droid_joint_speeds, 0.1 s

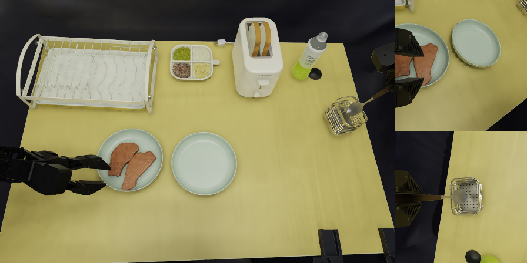R joints -119 -49 140 -44 -17 -22 79, 559 -565 238, 4 -25 -97, 98 21 -1, 13. L joints 28 78 24 -133 12 9 -65, 330 213 167, 16 -53 -83, -89 30 -36, 36. Camera 153 -4 876, 39 -4 -92, -2 -100 3

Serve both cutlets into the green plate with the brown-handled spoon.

[0.08, -0.08, 0.06, -0.32, 0.07, 0.25, -0.26, 1.00, 0.00, 0.00, 0.00, 0.00, 0.00, 0.00, 0.00, 0.67]
